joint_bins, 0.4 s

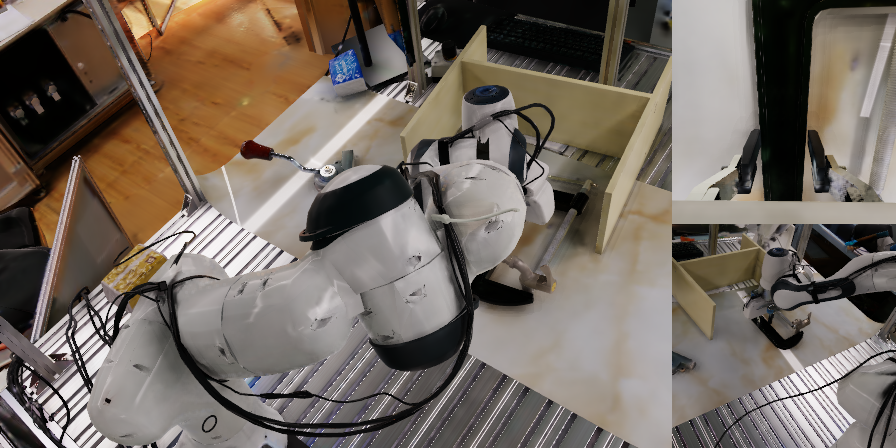R joints -67 61 61 -110 -72 122 71, 589 -123 23, 0 -6 -100, 8 -99 6, 43. Camera -80 -531 992, 40 54 -74, 63 -75 -20

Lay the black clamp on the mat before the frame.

134 133 127 140 130 124 119 0
